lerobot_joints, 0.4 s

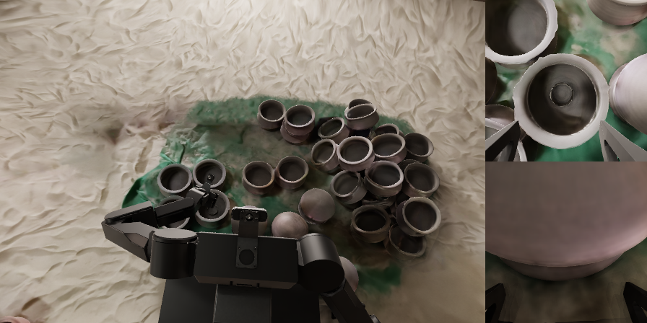R joints 32 34 15 -33 -21 21 -57, -16 -472 29, 82 13 -56, 16 -99 0, 100. L joints 29 -46 -70 112 50 40 -50, 370 178 253, 44 -17 -88, -38 -93 -1, 67. Camera -182 18 1498, 52 1 -86, 5 -100 2
{"right_j1.pos": 32.1, "right_j2.pos": 34.4, "right_j3.pos": 14.9, "right_j4.pos": -33.2, "right_j5.pos": -21.1, "right_j6.pos": 20.9, "right_j7.pos": -57.3, "right_grip.pos": 100, "left_j1.pos": 29.2, "left_j2.pos": -45.5, "left_j3.pos": -69.9, "left_j4.pos": 112.0, "left_j5.pos": 50.4, "left_j6.pos": 40.3, "left_j7.pos": -50.3, "left_grip.pos": 67}

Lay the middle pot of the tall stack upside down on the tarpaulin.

{"right_j1.pos": 32.2, "right_j2.pos": 34.8, "right_j3.pos": 14.2, "right_j4.pos": -38.4, "right_j5.pos": -21.9, "right_j6.pos": 19.7, "right_j7.pos": -54.7, "right_grip.pos": 100, "left_j1.pos": 29.2, "left_j2.pos": -45.5, "left_j3.pos": -69.9, "left_j4.pos": 112.0, "left_j5.pos": 50.4, "left_j6.pos": 40.3, "left_j7.pos": -50.3, "left_grip.pos": 68}
